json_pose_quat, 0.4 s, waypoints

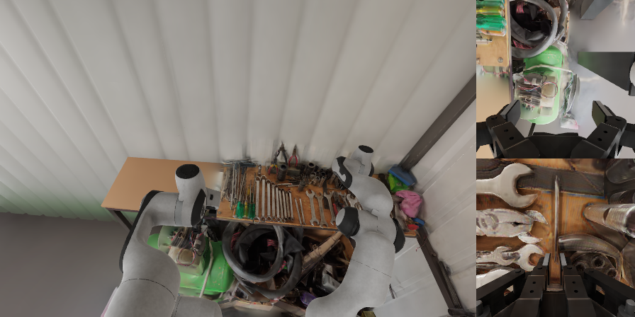R 739 -508 33, -1 -1 -100, 100 3 -1, 11. L 327 249 304, 0 -1 -100, -100 -1 0, 85. Camera -63 76 1146, 66 5 -75, 8 -100 1
{"right": {"position": [0.739, -0.508, 0.033], "rotation": [0.002, -0.695, -0.719, 0.008], "gripper": 0.011}, "left": {"position": [0.327, 0.249, 0.304], "rotation": [0.003, 0.712, -0.703, 0.002], "gripper": 0.085}}

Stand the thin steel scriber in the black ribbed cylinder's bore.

{"right": {"position": [0.740, -0.510, 0.028], "rotation": [0.004, -0.706, -0.708, 0.003]}}
